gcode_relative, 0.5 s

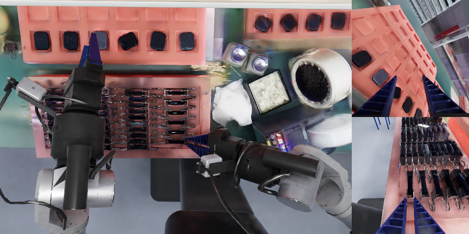R 145 54 114, 1 81 -58, 100 -1 0, 15. L 389 268 237, 88 6 -47, 43 -53 73, 51. Camera 368 92 788, -22 0 -97, 1 -100 0

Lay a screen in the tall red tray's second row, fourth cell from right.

T1 G91 G1 X0.8 Y1.0 Z38.9 A0.1 B0.1 C0.0 S4.0
T2 G91 G1 X0.0 Y0.0 Z0.0 A0.0 B0.0 C0.0 S50.5
